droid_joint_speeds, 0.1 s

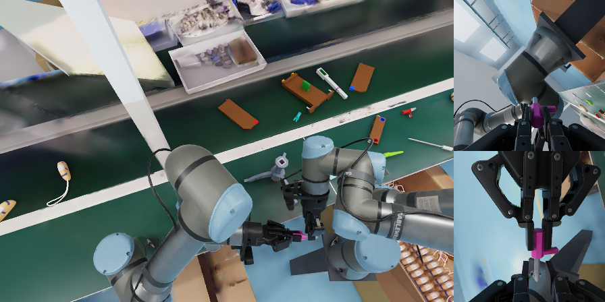R joints -20 -59 -138 -92 122 -28, 55 -210 178, -58 -5 -81, 81 2 -58, 26. L joints -141 -134 -142 -268 49 138, 48 -168 168, -5 -99 -9, 71 3 -71, 18. Camera -80 39 1008, 46 1 -89, -1 -100 -2

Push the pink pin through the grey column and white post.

[-0.11, -0.06, 0.16, -0.16, -0.04, -0.12, 0.71, 0.00, 0.00, 0.00, 0.00, 0.00, 0.00, 1.00]
